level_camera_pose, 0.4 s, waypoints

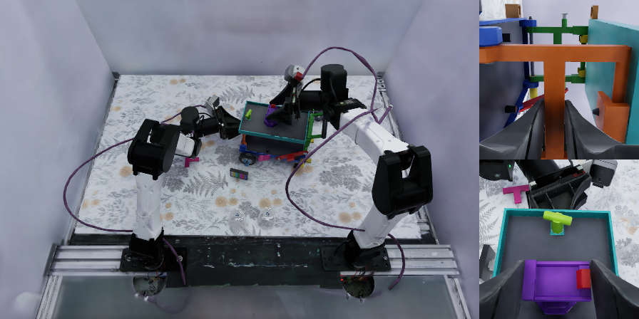R 91 700 586, -95 23 21, 21 -4 98, 50. L 11 819 612, 95 0 32, 0 -100 0, 14. Camera 937, -1 86 50, 100 1 0
R523675397405523521521496598050 L503705403595500532500400500014

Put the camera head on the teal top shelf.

R523677397406526521522499598009 L503705403595500532500400500000
